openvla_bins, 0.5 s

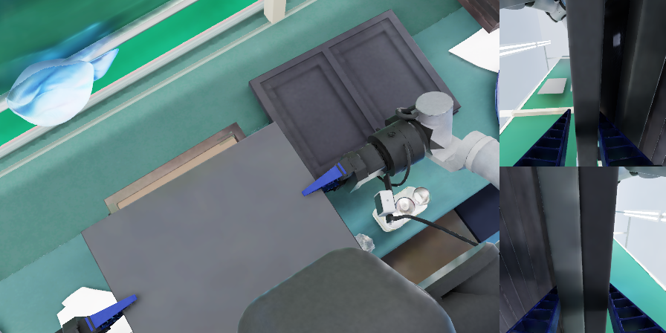R 105 54 919, -84 52 -14, -1 -27 -96, 51. L -195 226 835, 85 -50 18, -4 29 96, 34. Camera 1124, 0 -28 -96

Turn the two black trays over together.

128 128 128 128 128 128 73 99 147 125 128 131 127 113
